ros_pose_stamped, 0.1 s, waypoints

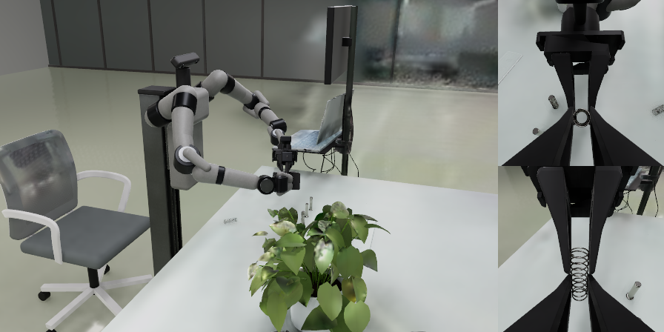R 432 -40 165, -30 92 -27, 95 31 -1, 16. L 428 -27 189, 26 -83 -50, -96 -30 0, 16. Camera 851 -1664 828, -31 89 -34, 94 33 0
right_pose: {position: {x: 0.4319, y: -0.0400, z: 0.1650}, orientation: {x: -0.473, y: -0.643, z: -0.352, w: 0.490}}
right_gripper: {position: 0.0159}
left_pose: {position: {x: 0.4281, y: -0.0274, z: 0.1889}, orientation: {x: 0.697, y: -0.514, z: 0.402, w: 0.297}}
left_gripper: {position: 0.0165}

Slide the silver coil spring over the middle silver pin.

right_pose: {position: {x: 0.4333, y: -0.0377, z: 0.1611}, orientation: {x: -0.452, y: -0.614, z: -0.379, w: 0.525}}
right_gripper: {position: 0.0101}
left_pose: {position: {x: 0.4315, y: -0.0282, z: 0.1894}, orientation: {x: 0.715, y: -0.531, z: 0.364, w: 0.271}}
left_gripper: {position: 0.0106}
